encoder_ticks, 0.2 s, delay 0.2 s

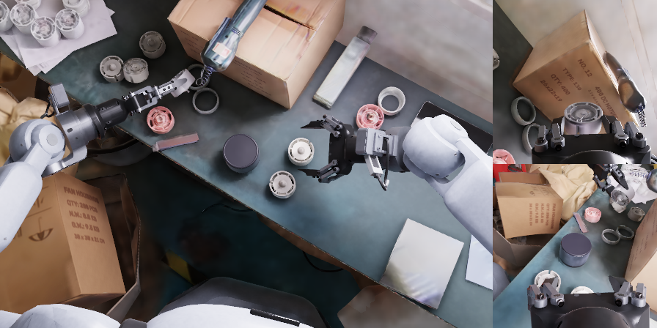R joints 1 43 -55 97 27 -14 -46, 431 2 137, 3 68 -73, 97 16 19, 79. L joints 68 -36 -15 -82 -100 29 31, 503 268 138, 68 -70 -22, -12 -40 91, 56. Camera 110 34 1329, 22 5 -97, 24 -97 0
2057,2540,1417,3150,2355,1889,1522,79,2821,1637,1876,1114,912,2375,2400,56

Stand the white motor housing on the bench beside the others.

1925,2459,1470,3163,2483,2062,1623,79,2922,1523,1891,1008,760,2315,2367,15
